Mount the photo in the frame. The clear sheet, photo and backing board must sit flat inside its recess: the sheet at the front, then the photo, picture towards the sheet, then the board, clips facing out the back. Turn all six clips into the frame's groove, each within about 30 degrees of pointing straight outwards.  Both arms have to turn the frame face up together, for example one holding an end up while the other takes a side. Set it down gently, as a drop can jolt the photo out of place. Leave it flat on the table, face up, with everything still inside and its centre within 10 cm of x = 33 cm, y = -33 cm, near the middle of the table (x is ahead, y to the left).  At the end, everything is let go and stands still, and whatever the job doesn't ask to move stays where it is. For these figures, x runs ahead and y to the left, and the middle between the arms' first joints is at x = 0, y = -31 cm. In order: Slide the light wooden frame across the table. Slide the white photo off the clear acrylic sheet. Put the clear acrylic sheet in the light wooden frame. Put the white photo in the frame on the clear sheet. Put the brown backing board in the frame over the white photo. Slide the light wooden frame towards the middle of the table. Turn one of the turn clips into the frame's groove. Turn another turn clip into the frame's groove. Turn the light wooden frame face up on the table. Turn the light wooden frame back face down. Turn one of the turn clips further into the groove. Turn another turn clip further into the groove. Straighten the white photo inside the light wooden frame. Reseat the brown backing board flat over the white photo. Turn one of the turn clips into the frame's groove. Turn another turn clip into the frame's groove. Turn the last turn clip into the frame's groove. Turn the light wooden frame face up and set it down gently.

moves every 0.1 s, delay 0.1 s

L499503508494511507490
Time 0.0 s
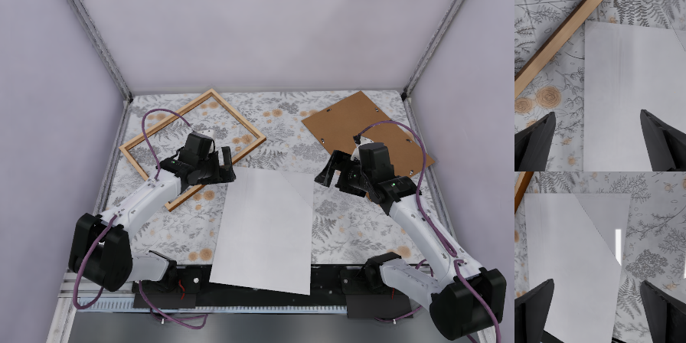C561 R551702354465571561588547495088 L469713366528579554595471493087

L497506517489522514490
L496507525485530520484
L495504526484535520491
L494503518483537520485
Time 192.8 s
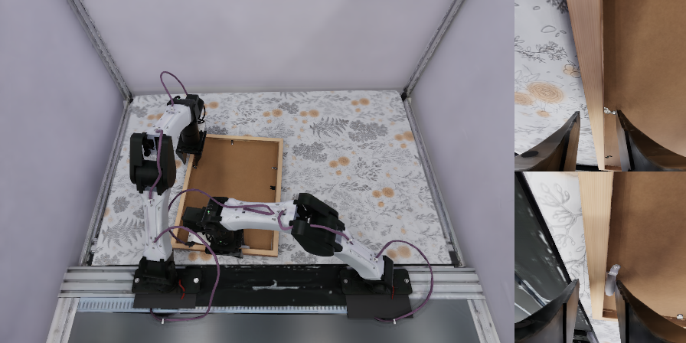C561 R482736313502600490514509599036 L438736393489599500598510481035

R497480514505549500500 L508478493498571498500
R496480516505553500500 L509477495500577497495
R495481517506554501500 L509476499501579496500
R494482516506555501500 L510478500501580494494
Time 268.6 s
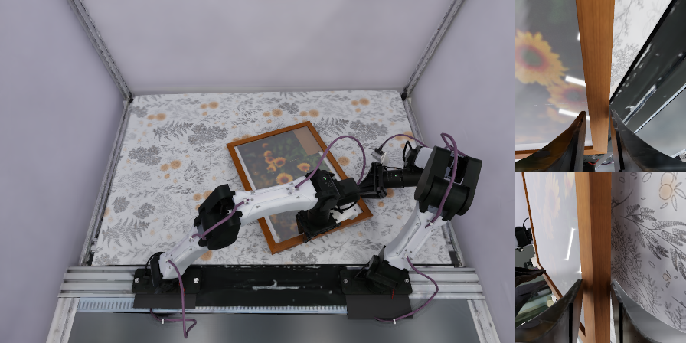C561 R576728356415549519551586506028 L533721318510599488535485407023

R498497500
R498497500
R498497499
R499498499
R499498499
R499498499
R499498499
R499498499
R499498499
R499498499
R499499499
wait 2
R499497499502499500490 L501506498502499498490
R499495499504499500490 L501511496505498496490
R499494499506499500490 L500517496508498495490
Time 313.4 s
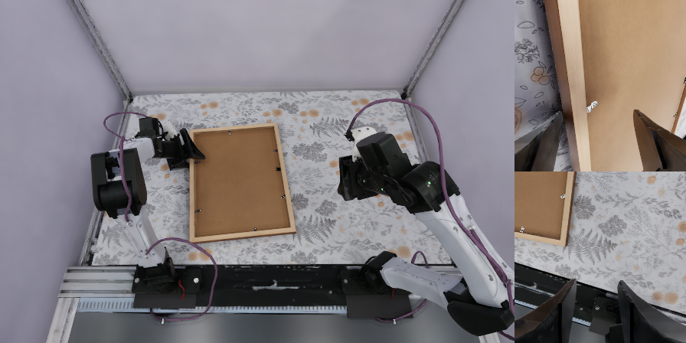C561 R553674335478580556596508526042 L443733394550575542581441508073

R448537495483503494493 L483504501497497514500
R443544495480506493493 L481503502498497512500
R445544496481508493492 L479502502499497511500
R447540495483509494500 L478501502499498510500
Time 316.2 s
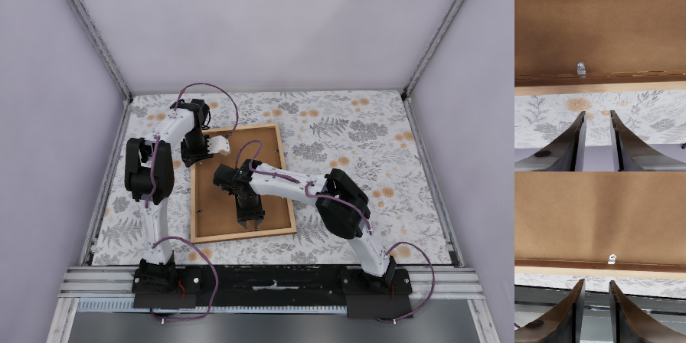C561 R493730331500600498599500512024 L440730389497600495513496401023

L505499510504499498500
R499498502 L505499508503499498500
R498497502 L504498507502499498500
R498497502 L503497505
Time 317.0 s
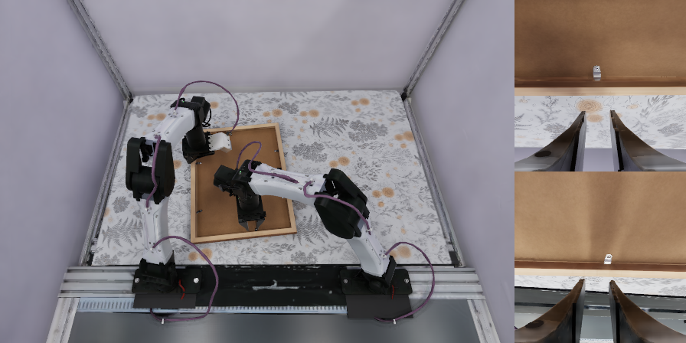C561 R493731330502600498599499512024 L441730392498600499513499401023

R498498502 L500501497
R498498502 L500500497
R498498502 L499500498
R499498502 L499500498
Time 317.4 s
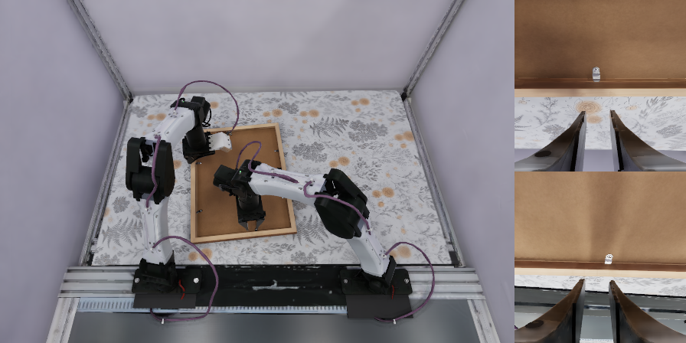C561 R493730330501600498599499512024 L441730392499600499514499401023

R499499502 L499500498
L499500498
L499500498
L499500498
L499500498
hold
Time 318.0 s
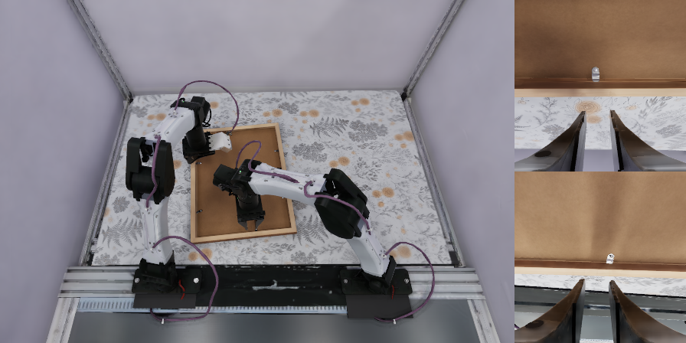C561 R493730331501600498599500512024 L441730392499600499514499401023

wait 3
R510504498501501500500 L511504502500502500500
R519508497500503500500 L522508504
R519508497 L521508504
R514501498 L516505505
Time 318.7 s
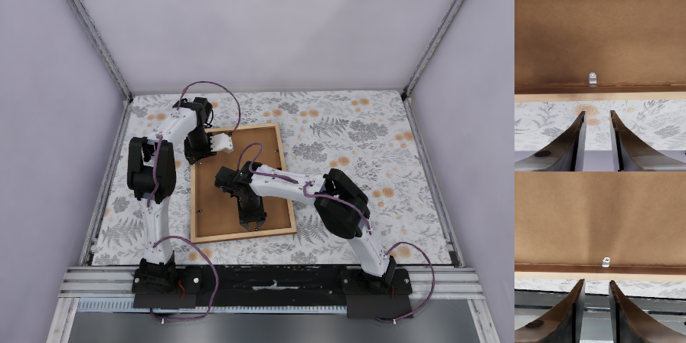C561 R497734329504600496599496511024 L446732391498600496511496401023

R502493502503501504500 L506500505
R500492500503501504500 L501496506503500500500
R502500499502500503500 L500503507503500500500
R503509498 L499511507503500500500
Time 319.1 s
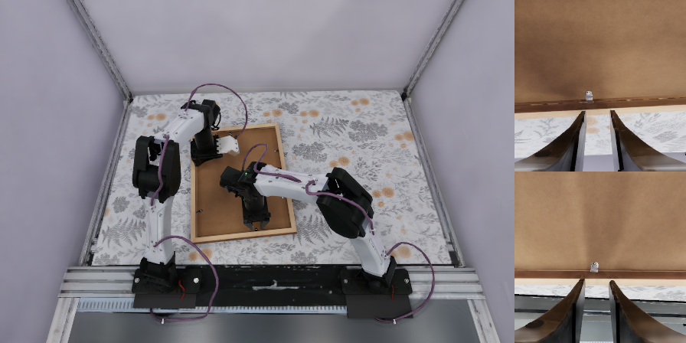C561 R497733330501600498600499510024 L447733390498600496511496401023

R502515499 L499516507503500500500
R500519500 L499522505
R501516500 L498520502
R501516499 L498516501
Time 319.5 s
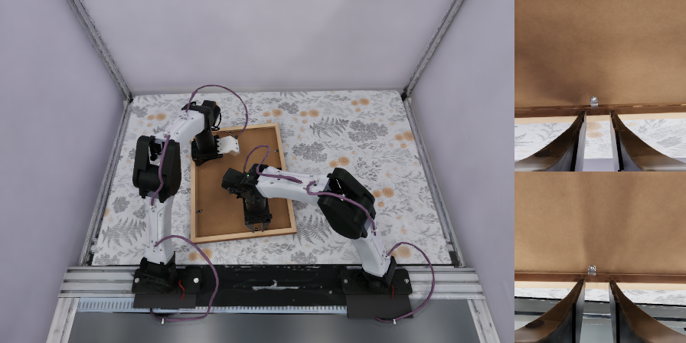C561 R498735330500600498600500510024 L448737392499600497511498401023

R501516499 L498509503
R501516499 L498506502
R501516499 L498506501
R501516499 L498506501
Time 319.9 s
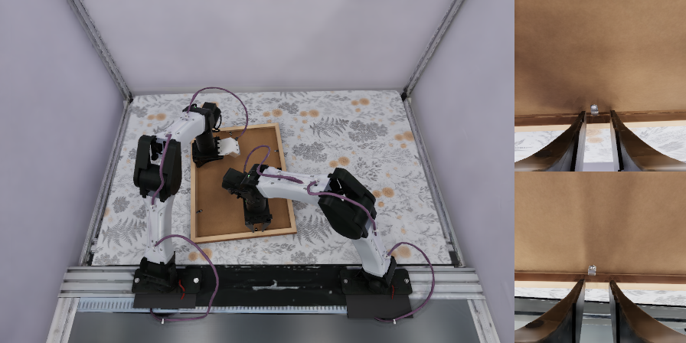C561 R498735330500600498600500510024 L448737392499600498511498401023

R501515499 L498505501
R501516499 L498504501
R501516499 L498503500
R501516499 L498502499
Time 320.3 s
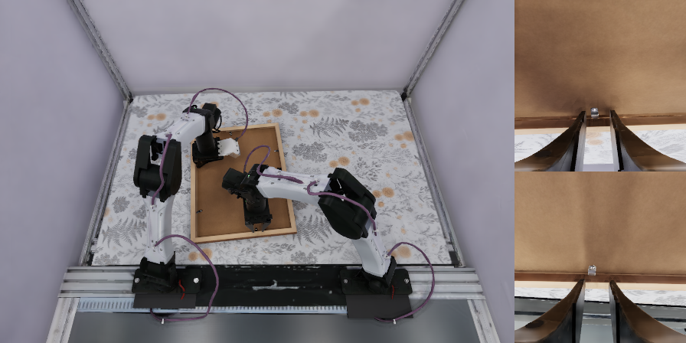C561 R498735330500600498600500510024 L448738392499600498511498401022

R501516499 L498502499
R501516499 L498502499
R501516499 L498502499
R501515499 L498501499
R501515499 L498501499
R501516499 L498501499
R501516499 L498501499
R501516499 L499501499
R501516499
R501516499
R501515499
R499505502
R496495504
R496495504
R495495504
R500506501
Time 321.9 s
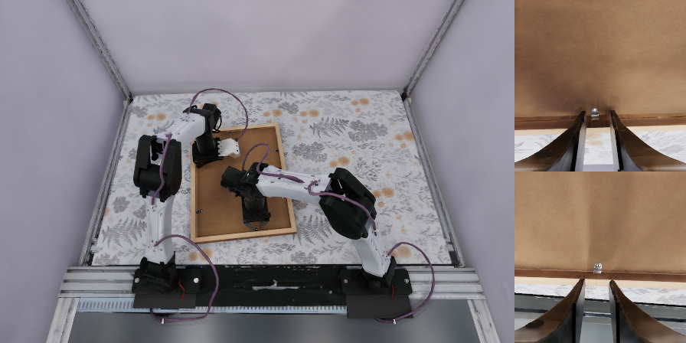C561 R495732332497600500599503510024 L448738392499600498511499401022

R504515499498500496500
R504520499498500496500
R504526499498500496500
R503522499499500497500
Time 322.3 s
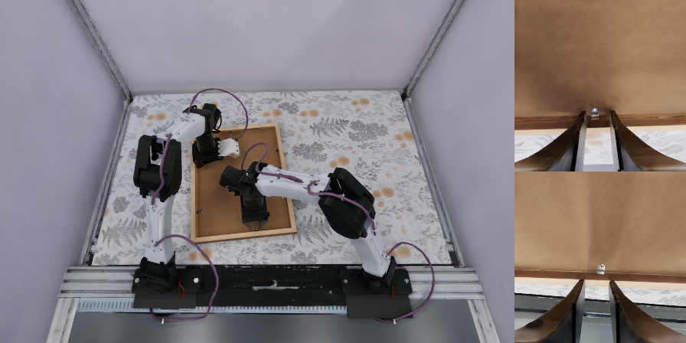C561 R495734331499600499600501510024 L448738392499600498511499401022

R504518498
R505514498
R505513498
R506512498499500497500
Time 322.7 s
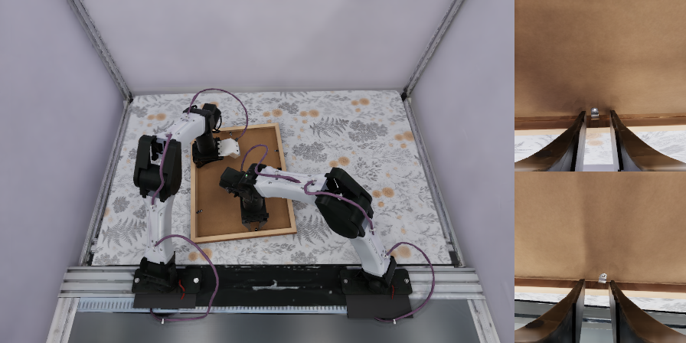C561 R495736332498600500600502510024 L448738392499600498511499401022

R506512498499500497500
R506511499499500497500
R504509499
R503506499
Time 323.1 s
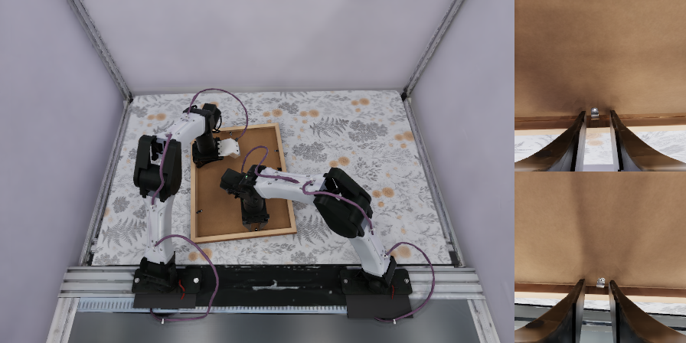C561 R495737331498600499600502510024 L448738392499600498511499401022

R503505499
R503505499
R503505500
R503505499
R503505499
R503504499
R503504499
R503504500
R503504499
R503504499
R503504499
R504504499499500498487 L499501500499500500488
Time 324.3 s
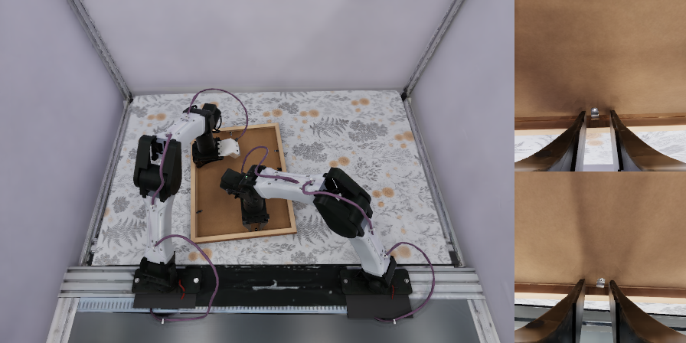C561 R495737331499600499600502510024 L448738392499600498511499401022

R506503500499500498487 L499500502499500500488
R504503499499500499480 L499500502499500500481
R502503499500500500488 L500500502500500499488
R502503499500500499493 L501500500499500499493
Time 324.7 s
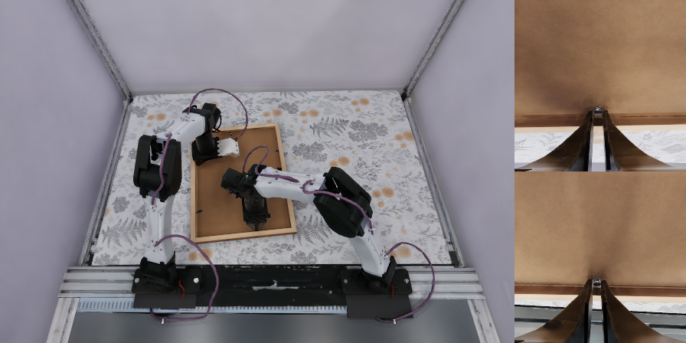C561 R496737332500600498600500509007 L447738393498600500511500401007

R502503499500500499494 L501500500499500499493
R503503499500500499494 L501501500499500499493
R503503499500500499494
R502502499500487499494 L501500501499487499493
R502502499500474499494 L501500501499474498493
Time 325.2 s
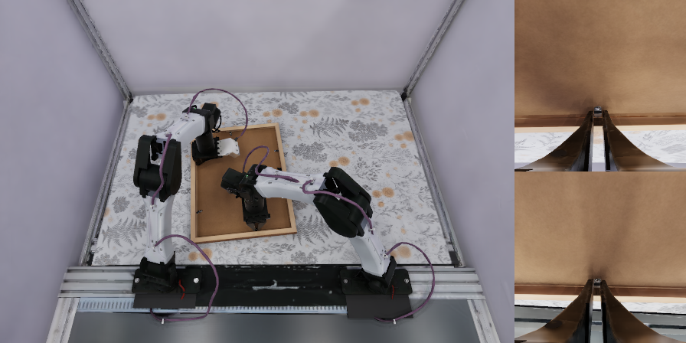C561 R496738332500600498600501509007 L447738393498600500511500401007

R501502499501462499494 L501499501499463498493
R500502499501455499494 L501499501500457498493
R500502499501451499494 L500499502500453498493
R500502499502449498494 L500499502501452498493
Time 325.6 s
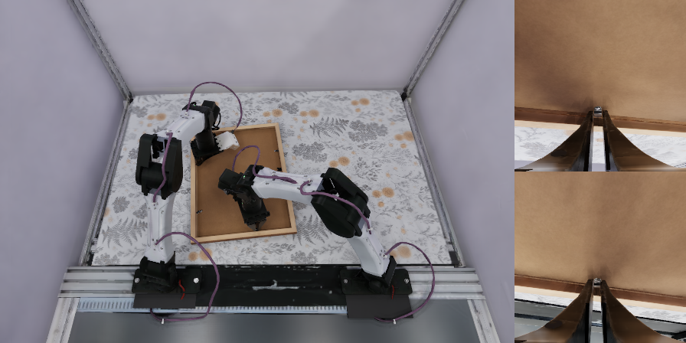C561 R496738331499600498591502541008 L447738393498600498543499410007

R501502499502449498494 L500499502501451498493
R501502498502449498494 L500499502501451498493
R501502498502448498494 L500500502501450499493
R502502497502448497494 L500500502500450499493
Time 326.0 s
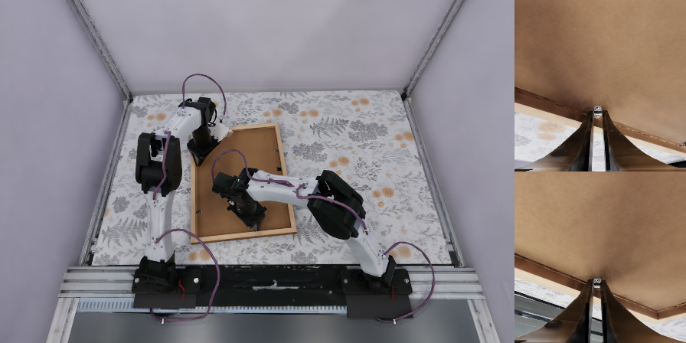C561 R495737331498600499566502575008 L446738393500600499577499437007

R503502497502448497494 L500500502500450499493
R503502497502448496494 L500500502500450499493
R503502498501462496494 L500500502500463500493
R504502499501475497494 L500500502500476500493
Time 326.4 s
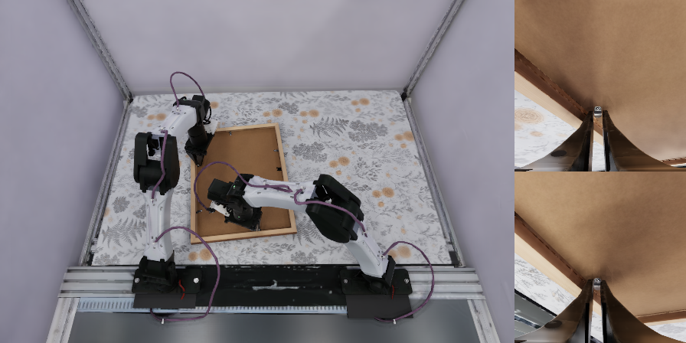C561 R494737331498600500525500597008 L446738393502600499597498478007

R498502494500487497494 L497499498500488501493
R493501489500494497494 L494499495500495501493
R487501484500498497494 L491499492500499501493
R482501480499500498494 L488499489
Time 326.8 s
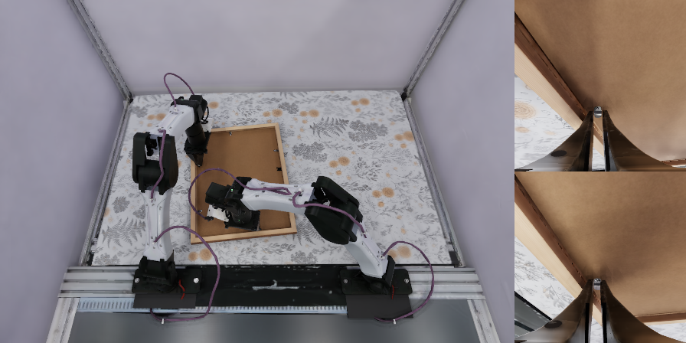C561 R494737331501600502518498598008 L445738393502600500599498483007

R477500476 L486499486499502501493
R474500472497503502494 L485499485499503501493
R471500470497504503494 L485498485499505502493
R469500468496505504494 L485498485499506502493
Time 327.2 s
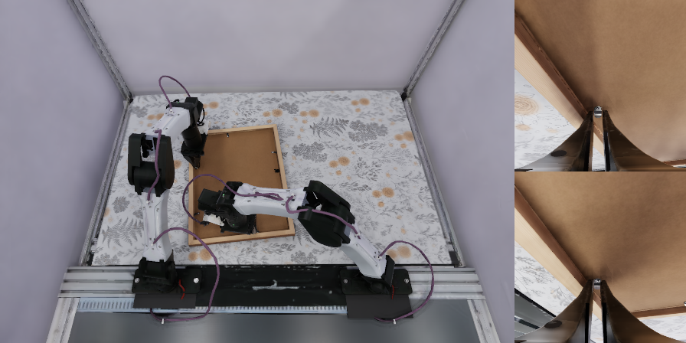C561 R491737328506600504518495598008 L442738390503600500599497483007

R467499468496506505494 L485498485500506502493
R466500468496506505494 L485498486500506502493
R465500467496506506494 L485498486500506502493
R464499468496506506494 L486498487500506502493
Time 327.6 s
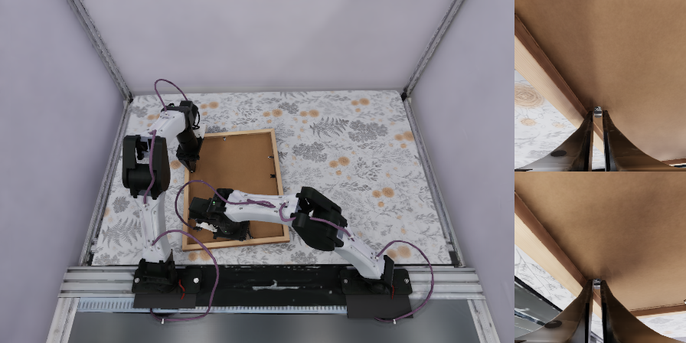C561 R485737322507600504522494597008 L438738386503600499598497480007

R470499472495505506494 L489498490500505502493
R475499477495504507494 L492498493501505502493
R480500481495503507494 L496498496501504502493
R481499483495503507494 L497498497501503502493
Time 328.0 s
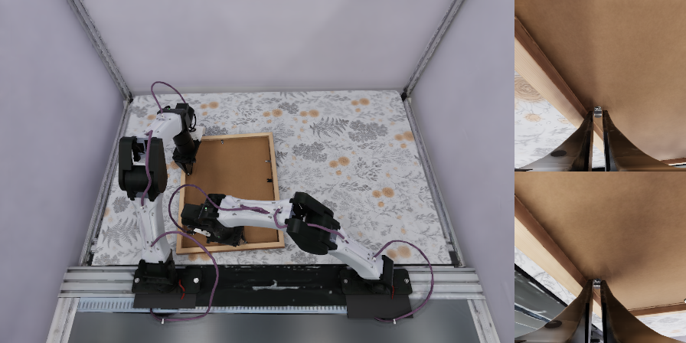C561 R483737320508600504524494597008 L437738385503600499598497478007

R482499483496502507494 L497498497500503502493
R482499483496502507494 L497498497500503502493
R482499484496502507494 L497498497500503502493
R482499484496502507494 L497498498500503502493
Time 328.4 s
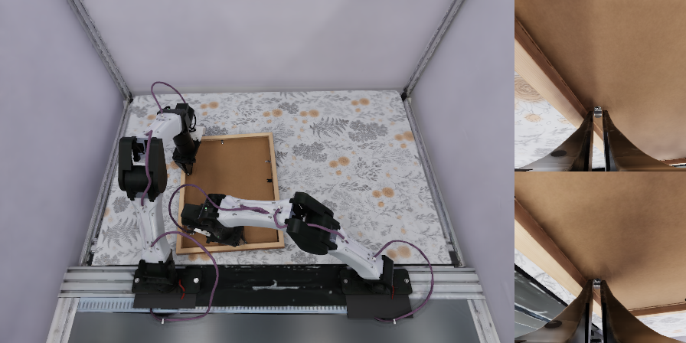C561 R483738320508600504525494597008 L437738385503600499597497478007

R482499484496501507494 L497498498500503502493
R482499484495501507494 L497498498500502502493
R482499484495501507494 L497498498500502502493
R482499484496501507494 L497498498500502502493
R482499484496501507494 L497498498500502502493
R482499484496501507494 L497498498501502502493
R482499484495501507494 L497498498
R482499484495501507494 L497498498
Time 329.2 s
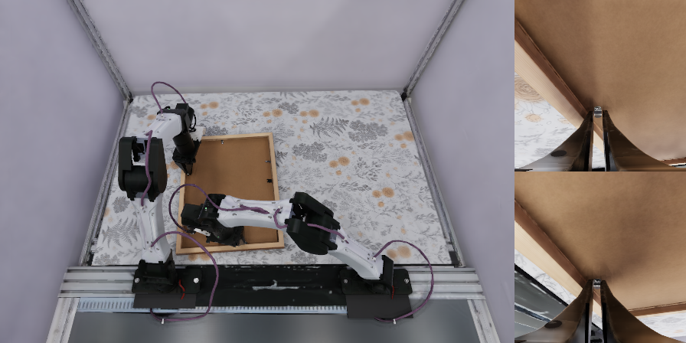C561 R483738320507600504526494596008 L437738384503600499597497477007

R483499485496500507494 L497498499
R483499485496500506494 L498498499
R483499485496500507494 L498498499
R484499486496500506494 L498498499
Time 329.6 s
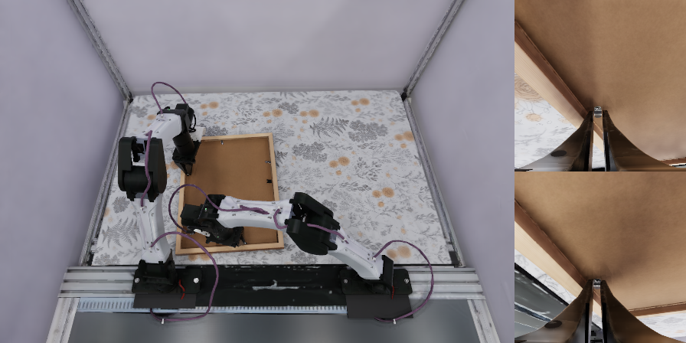C561 R482738320507600504526494596008 L437738384503600499597497476007

R484499486496500506494 L498498500
R484499487496500506494 L498498500
R485499487496500506494 L498498500
R485499487496500506494 L498498500
R485499487496500506494 L498498500
R485499487496500506494 L498498500
R485499487496500506494 L498498500
R485499487496500506494 L498498500
R485499488496500506494 L498498500
R485499488496500506494 L498498500
R485499488496500506494 L498498500
R485499488496500506494 L499498500
R485499488496499506494 L499498500
R485499488496499506494 L498498500
R492501493496500506494 L499499499
R498503497496500506494 L499500498
R498503497496499506494 L499500498
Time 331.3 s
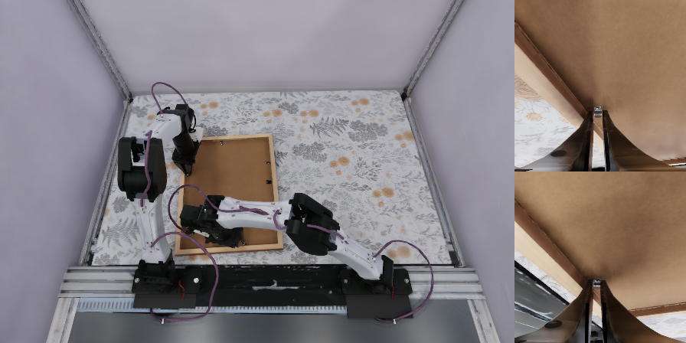C561 R482738319507600504526494596008 L437738384503600499597497476007

R498503497495499505494
R497503497495499504514 L499500499500500502514
R498503497495499503509 L499500499500500502508
R498503497495499503508 L499500498500500501507
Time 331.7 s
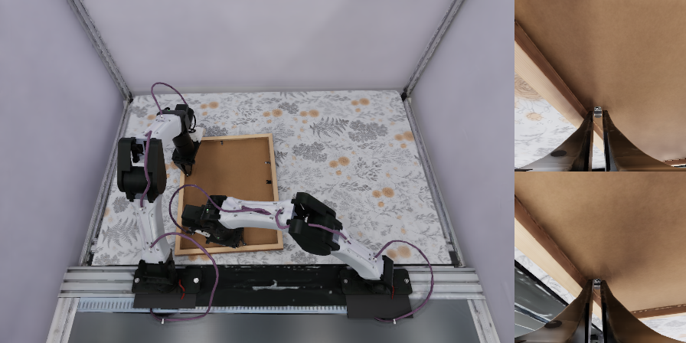C561 R482738320504600505527495596017 L437738383503600498597497476016

R498503494495499502500 L497500500
R498503494496499502500 L498500500
R498503494496499502500 L498500500
R499493495496499502500 L498489500
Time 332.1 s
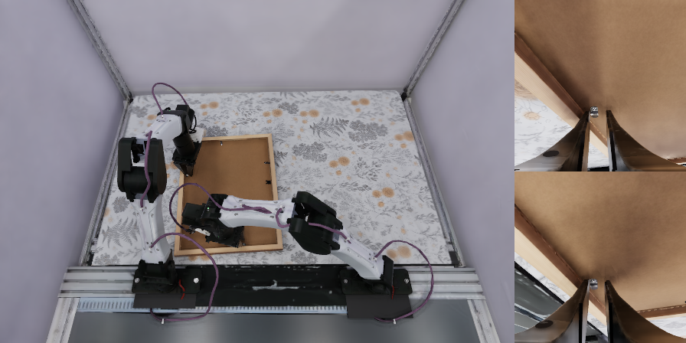C561 R482738320504600504527495596016 L437738383503600498597497476015

R500482495496499502500 L498479500
R501472496496499502500 L498469500
R502462496496499502500 L498459501
R501462498497499503500 L499460503
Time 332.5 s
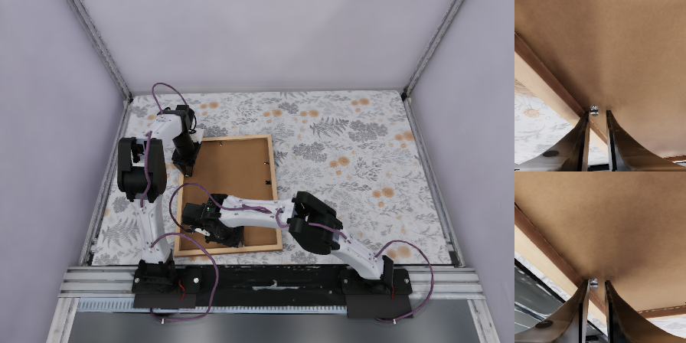C561 R481737319503600502527497596016 L436737382502600495597497475015

R502466500 L501465506504500500500
R523462505 L516471520508495499500
R541453510 L532472536512491498500
R561448513501499501505 L546471552517487497500
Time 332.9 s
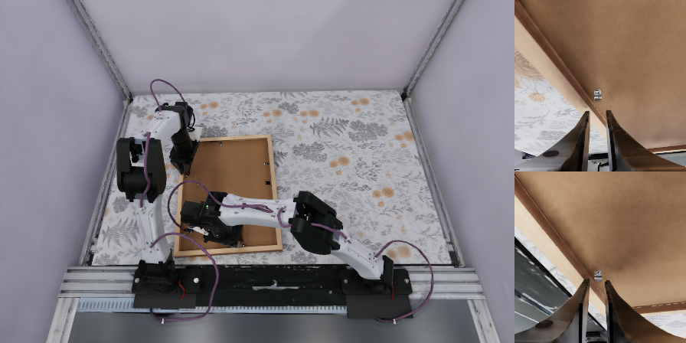C561 R487733318505600499527500596016 L437730386500600500598500479015

R566444518501498503505 L555478556517485497500
R566450522503498505505 L558486551515483496505
R566460522503497506500 L556488551514481496505
R568470520503496505500 L553485551515480496506
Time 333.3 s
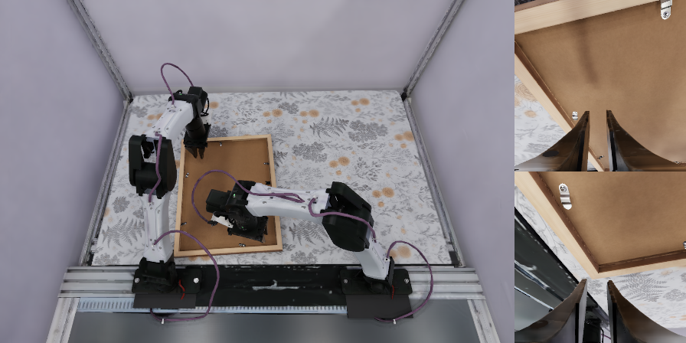C561 R508724321506600498530501596021 L452729401500599512599501489019

R567473519503496505500 L551482551516480496500
R565473520503496505500 L540491544512484496500
R565474520503495505500 L530501538509487496500
R546477515503495504500 L518502525505491497500
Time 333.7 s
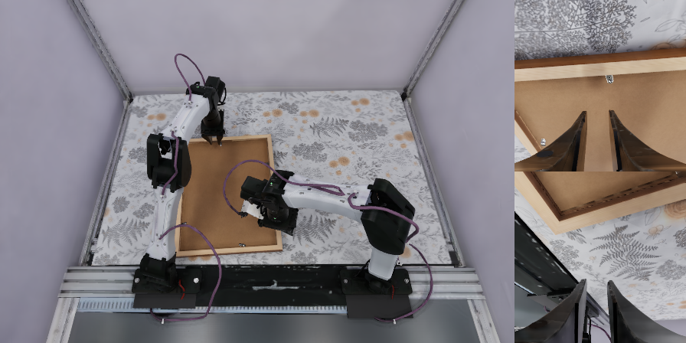C561 R526721325505600498531501595021 L462730413500597522600500500021

R527482509503494504500 L511499513503493498500
R510485505503494503500 L508489506503495498500
R507488501502494502500 L509481506505496497500
R506487501502496502500 L509480508506497497500
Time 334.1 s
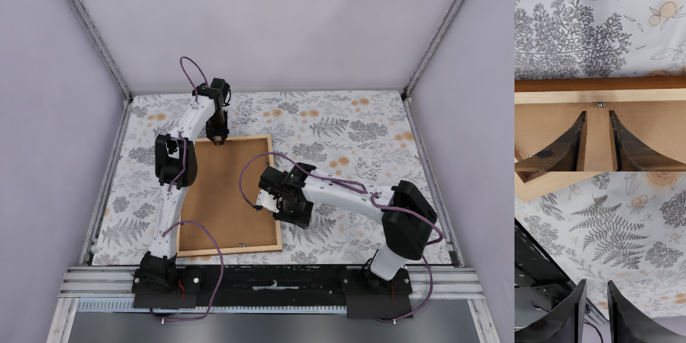C561 R531720327503600498529501596021 L462735414498598520600501504021

R506487501502496502500 L510480508506497497500
R506487500502497502500 L509481508506498497500
R506490500 L507484506505499497500
R506495499 L505489502503500498500
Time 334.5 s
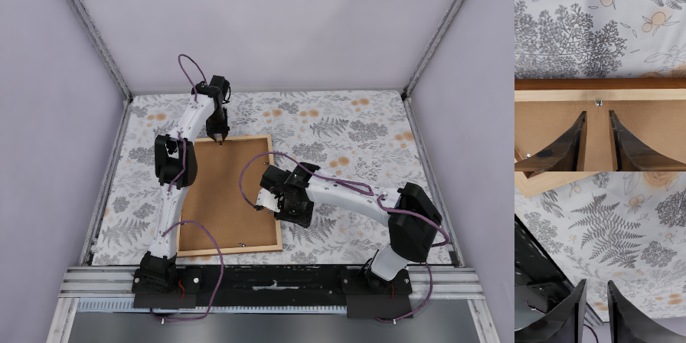C561 R532716328499600501526499597021 L463732416499597523600500507021

R505500500 L504491501
R503502500 L504492501
R501502500 L503492501
L502494501
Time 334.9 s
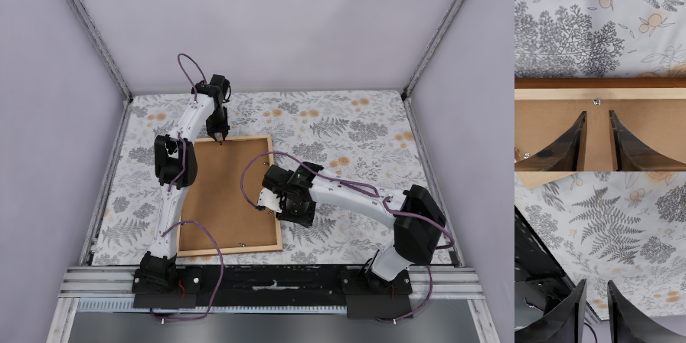C561 R532716327500600500525500597021 L464730416499597524600499507021

R500502501 L501498501
R500502501 L500502500
R500502500 L500506500
R499502500 L500506499
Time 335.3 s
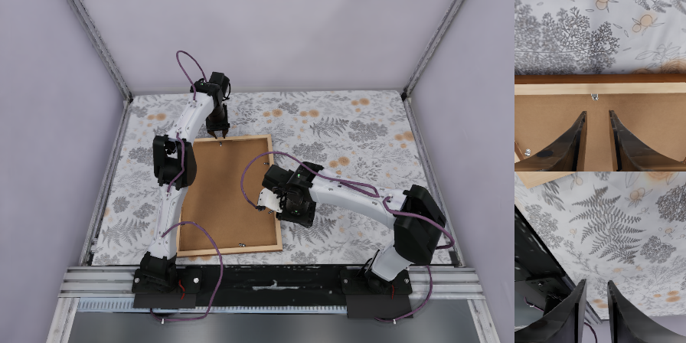C561 R532716327500600500525500597021 L464729417500597526600498507021

L500505500
L500505500
L500504500
L500503500
